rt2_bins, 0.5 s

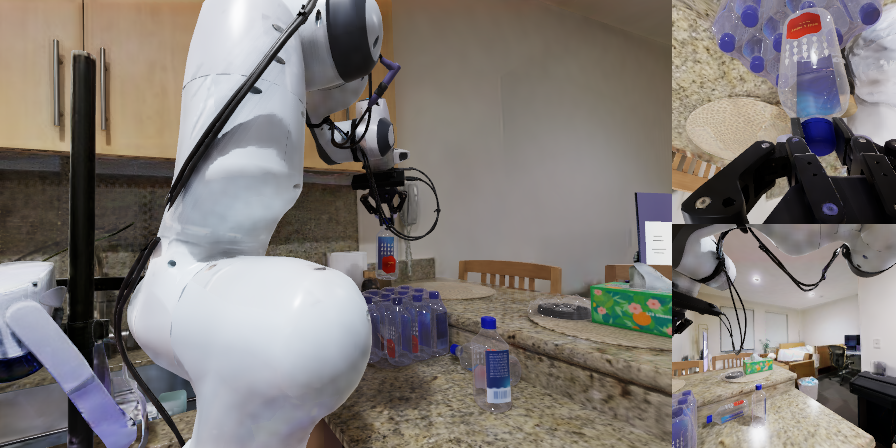R 610 381 397, 42 26 -87, -54 84 -1, 29. Camera -104 -280 367, 62 78 3, 79 -62 -3

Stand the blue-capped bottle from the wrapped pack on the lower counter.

0 128 128 128 128 128 128 254
